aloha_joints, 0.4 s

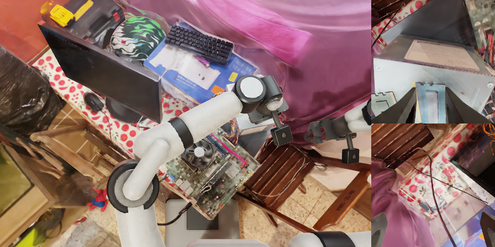R joints -55 77 -39 -100 -86 -89 4, 363 -334 368, -4 22 -98, -19 96 22, 89. L joints -108 18 -75 -85 19 -11 -84, 388 -101 491, 0 -1 -100, -37 93 -1, 27. Camera 138 97 1198, 30 1 -95, 1 -100 -1
[-1.891, 0.320, -1.315, -1.479, 0.335, -0.195, -1.471, 0.30, -0.963, 1.341, -0.681, -1.747, -1.496, -1.555, 0.070, 0.99]

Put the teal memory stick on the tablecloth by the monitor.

[-1.943, 0.486, -1.273, -1.493, 0.420, -0.239, -1.547, 0.21, -1.212, 1.122, -0.980, -1.475, -1.250, -1.549, -0.216, 0.79]
